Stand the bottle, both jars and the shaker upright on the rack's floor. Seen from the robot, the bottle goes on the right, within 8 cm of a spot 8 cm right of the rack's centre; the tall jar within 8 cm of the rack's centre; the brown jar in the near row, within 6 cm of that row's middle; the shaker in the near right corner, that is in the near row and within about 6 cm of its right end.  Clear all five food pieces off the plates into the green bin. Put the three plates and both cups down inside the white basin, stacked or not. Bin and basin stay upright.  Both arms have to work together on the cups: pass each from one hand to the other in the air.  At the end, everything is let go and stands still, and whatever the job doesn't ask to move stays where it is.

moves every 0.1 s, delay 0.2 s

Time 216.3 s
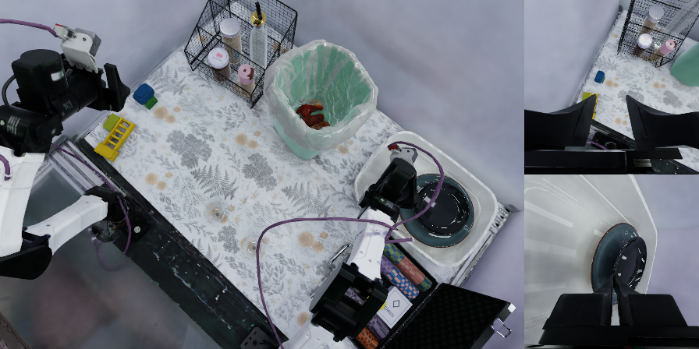C576 R613723294580554525559425470004 L416666347525559577595499470058

R498515499
R498507499
hold
R500497502
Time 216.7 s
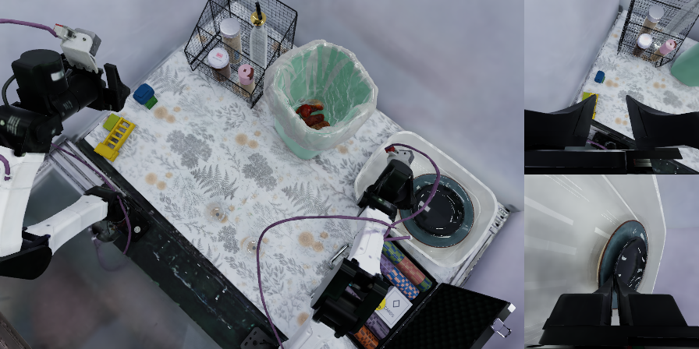C576 R613729293580556524561426472004 L416666347525559577595499470058

R500497502
R500498501
R500498501
R500498500
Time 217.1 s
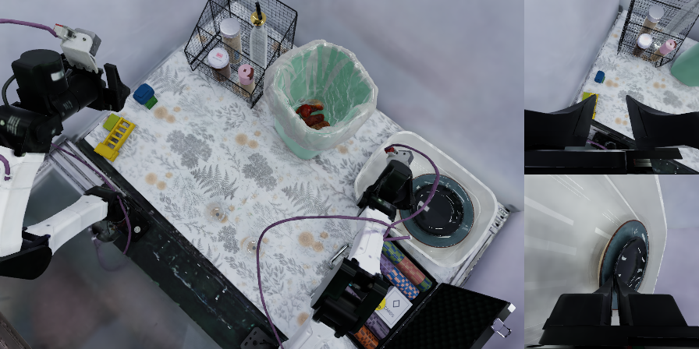C576 R613729294579556525561426472004 L416666347525559577595499470058

R500498500
R500498500
R500498500
R500498500
R503495499500500499515 L509505489499504501500
R506493498500500499515 L518509479499509502500
R503490499500500500513 L526514469498513503505
R497492500 L528518462497514504505
R493490501 L526519462496513505500
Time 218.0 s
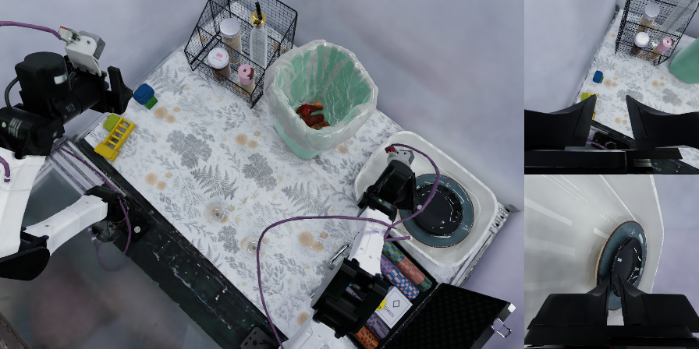C576 R614728294580554525559425472017 L421667343531559575592500462060

R493490501 L515517473496507504500
R490484500 L513518474495506504500
R487477500 L514519473495506504500
R483471501 L520521467495509505500
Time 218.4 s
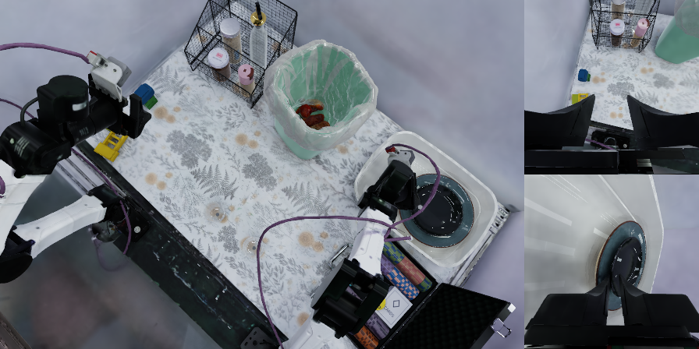C576 R614728293580554524560425472017 L430670333540561569586502448063

R484471503 L515518473496507504500
R487463503503501500500 L513518475497506505506
R490456502503502500500 L513518475497506505506
R493448501503502500500 L519520468497509505500
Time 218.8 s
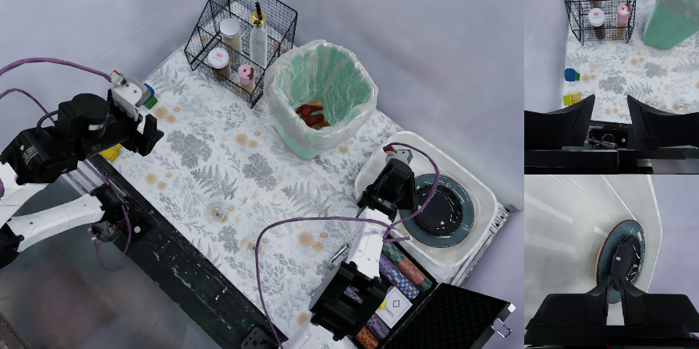C576 R611725294579556524561425475017 L437674324546564561578503438065

R495453501503503500500 L513516475497506504500
R493452500503503500500 L512517477497505505500
R492454498 L513518477497505506500
R491454496 L520522471497508507500
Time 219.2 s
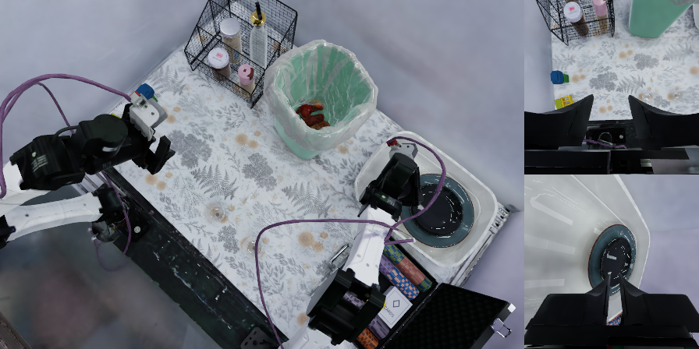C576 R611714295580555526560425473017 L444677315553566554569503428069

R491461496 L514520476497507506500
R491470495 L513519478498505506506
R491479495 L515517478498506504506
R492486496 L522519471498509505500
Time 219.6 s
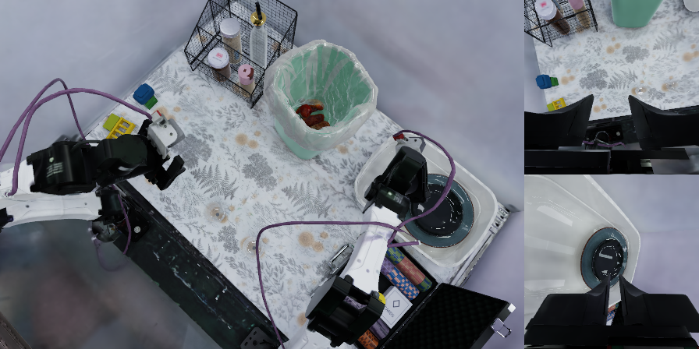C576 R611705295579555525561425473017 L451681306556570545560504420070

R493487497 L517516478499507504500
R493486499 L519515479499507503500
R494485500 L521513478499507502500
R496486500 L527515471499510503500
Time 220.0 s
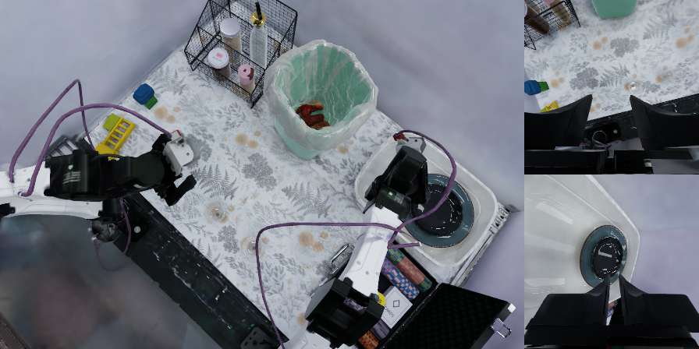C576 R610706294579557524561426474017 L457685298557573537550505414074

R499490499 L521514477499508502500
R501496498 L522512477499508501506
R502503499 L524510475499509500506
R502506499 L529514467498512502500
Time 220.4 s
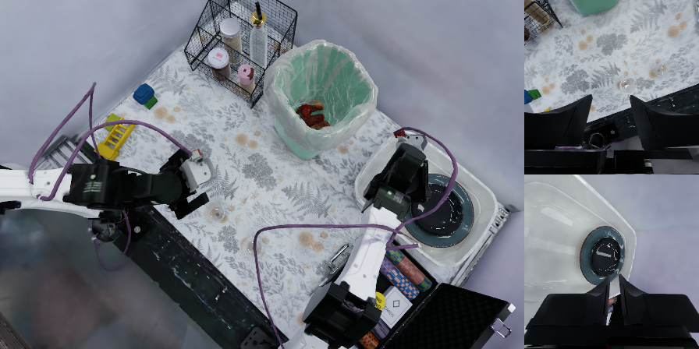C576 R608700294580555525560426470017 L463689290558576530541505409076

R502505500 L523512474498510502500
R502505500 L524509474497510501500
R502505500 L526504472497511499500
R502505500 L532506464497514500500
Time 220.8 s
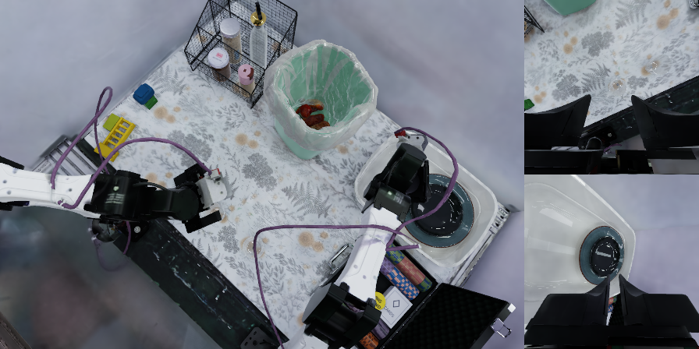C576 R608700294580555524560426471017 L470695283557579523531505405080

R501505500 L526504471498512499500
R501505500 L526503471498513499506
R501505501 L527502470498514499506
R501505501 L533504463498516500505
